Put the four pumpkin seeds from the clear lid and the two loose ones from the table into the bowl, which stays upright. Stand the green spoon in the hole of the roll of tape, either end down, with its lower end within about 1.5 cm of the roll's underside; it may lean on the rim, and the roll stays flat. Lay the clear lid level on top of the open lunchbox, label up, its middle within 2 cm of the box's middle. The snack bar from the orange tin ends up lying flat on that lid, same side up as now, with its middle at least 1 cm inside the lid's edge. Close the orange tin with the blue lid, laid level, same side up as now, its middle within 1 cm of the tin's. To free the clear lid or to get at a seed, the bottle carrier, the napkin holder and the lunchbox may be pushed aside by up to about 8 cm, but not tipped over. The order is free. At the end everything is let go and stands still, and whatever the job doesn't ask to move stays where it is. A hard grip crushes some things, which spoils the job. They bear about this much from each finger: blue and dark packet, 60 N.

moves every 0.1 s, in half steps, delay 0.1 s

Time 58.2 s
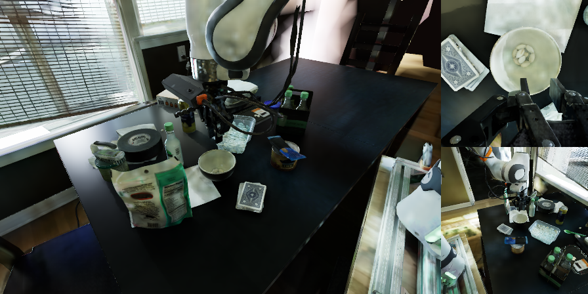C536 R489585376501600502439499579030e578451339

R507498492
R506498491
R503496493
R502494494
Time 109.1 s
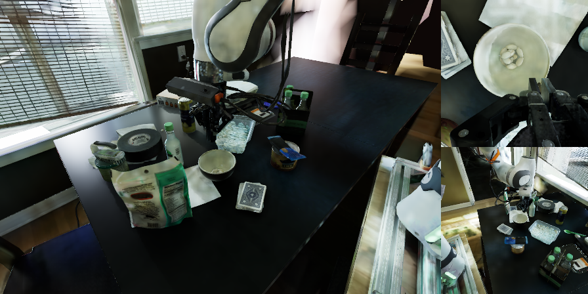C536 R487592378496600497415498552010e575454346

R505554483506478496490
R497558497506478496490
R496562505506480496490
R494550510505486498490
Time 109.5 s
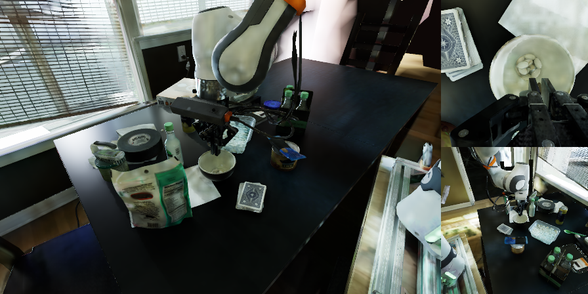C536 R489600373499600498410500543010e572456347

R492544516505488498490
R489536522505490498490
R487526523504492500490
R484522524504496500490
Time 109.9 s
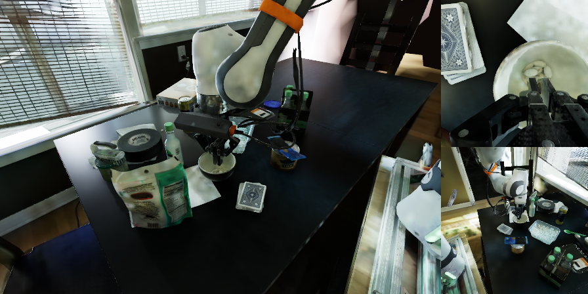C536 R490605372501600498408502539010e569458349

R484520524
R484518524
R486520525506500502490
R486520525506500502490
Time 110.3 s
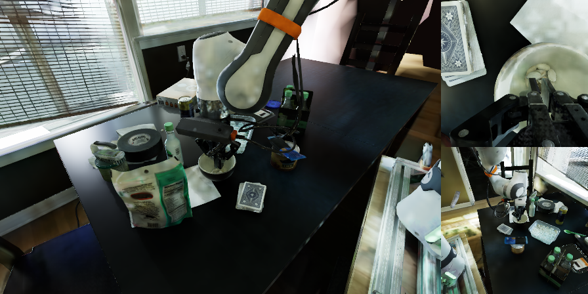C536 R490608372501600498407502538010e568460350

R489520523
R489516523
R487510523506502502514
R487506523506502502514
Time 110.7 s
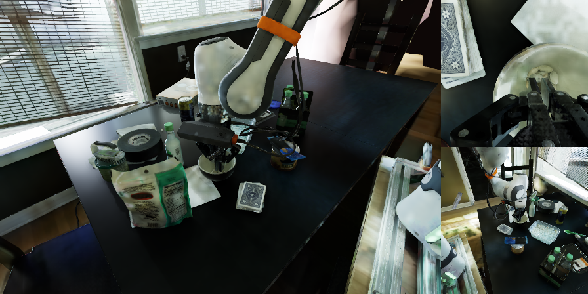C536 R490610372501600498407501537010e567461350

R487502523506502502514
R487500523506502500506
R488500521
R486500518
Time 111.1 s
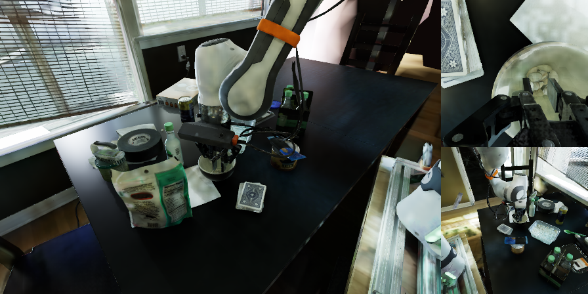C536 R490611374500600499407501537024e566461351

R489500513
R491502507
R497502503
hold
